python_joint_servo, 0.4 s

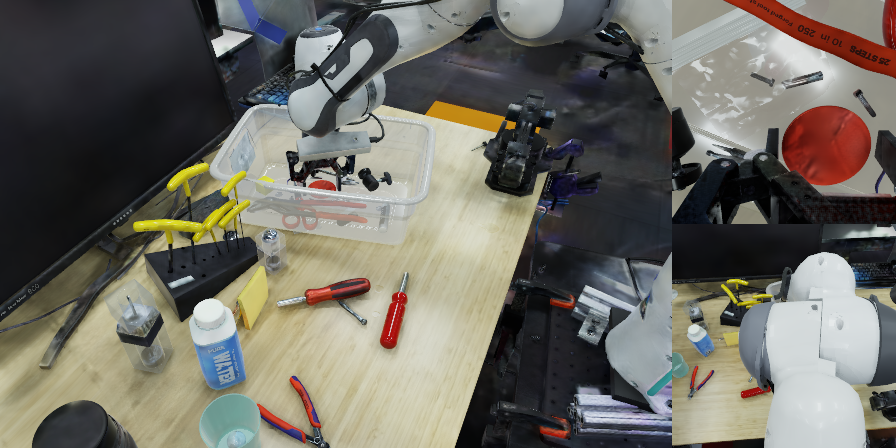R joints -14 43 -6 -98 9 141 31, 631 -228 7, 0 0 -100, 84 54 0, 71. Camera 294 579 690, 26 -70 -67, -94 -35 0
arm.servo_j([-0.244, 0.751, -0.108, -1.707, 0.154, 2.462, 0.534])
arm.gripper.move(0.071)

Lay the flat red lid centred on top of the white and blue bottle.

arm.servo_j([-0.240, 0.750, -0.112, -1.710, 0.150, 2.460, 0.538])
arm.gripper.move(0.027)
